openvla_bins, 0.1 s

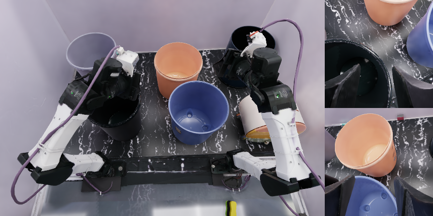R 231 -162 691, -25 -65 72, 95 -2 32, 60. L -112 -82 697, 40 -36 84, 89 39 -25, 49. Camera 937, -1 -47 -88

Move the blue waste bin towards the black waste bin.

129 135 133 118 132 124 151 126 137 129 123 123 137 139
